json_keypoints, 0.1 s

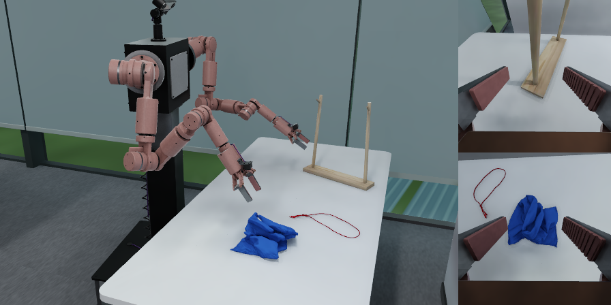R 508 -477 180, 56 -7 -83, -16 -99 -2, 81. L 642 243 128, 81 -6 -58, -8 -100 -1, 81. Base. Camera 734 -1848 843, -21 92 -34, 97 22 0
{"right": {"points": [441.6, -468.1, 278.8, 516.7, -427.0, 180.7, 500.2, -526.6, 178.4]}, "left": {"points": [544.4, 250.4, 197.7, 638.2, 192.8, 128.1, 646.2, 293.5, 128.8]}, "base": [0.0, 0.0, 0.000]}

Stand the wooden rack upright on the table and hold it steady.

{"right": {"points": [441.7, -468.1, 278.8, 516.7, -427.0, 180.6, 500.2, -526.7, 178.3]}, "left": {"points": [545.7, 250.4, 198.0, 639.5, 192.9, 128.4, 647.5, 293.6, 129.1]}, "base": [-0.2, 0.0, -0.001]}
